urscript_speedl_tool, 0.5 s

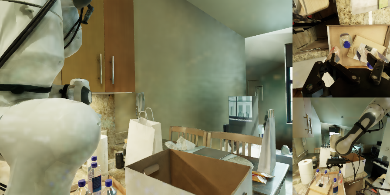R -289 259 752, -1 100 -1, -55 0 83, 83. Camera 533, 0 -1 100, 100 2 0

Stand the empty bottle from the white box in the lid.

speedl(in_tool([0.000, -0.002, -0.003, 0.00, -0.01, 0.00]), a=5)
rq_move(0)
